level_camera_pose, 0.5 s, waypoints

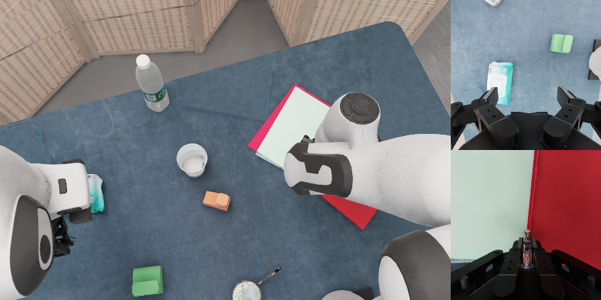R 236 995 292, 0 100 -1, 84 0 -54, 10. L -283 732 115, -3 100 1, 23 2 -97, 85. Camera 1050, 0 95 31, 100 0 0
R559749323500600499584500446010 L429683279497600501523502403085

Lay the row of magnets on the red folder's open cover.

R580749321500600500584500446000
